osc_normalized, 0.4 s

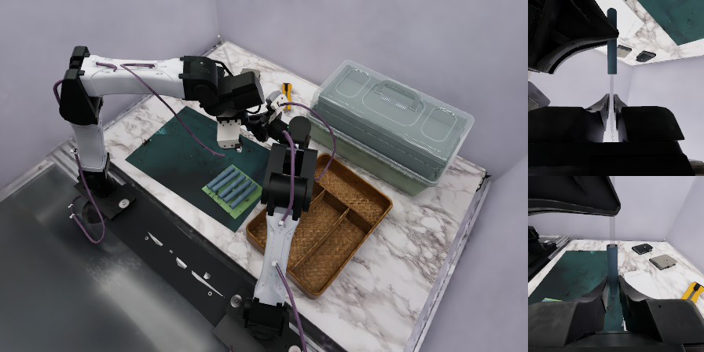R 401 69 139, -4 99 12, 100 4 3, 17. L 386 90 238, 61 25 -75, -56 80 -20, 6. Camera -58 -349 831, 41 32 -85, 62 -79 0

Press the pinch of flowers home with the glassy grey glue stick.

[-0.009, -0.003, 0.001, -0.004, 0.011, -0.017, 0.76, -0.022, 0.074, 0.209, -0.018, 0.001, 0.013, 1.00]
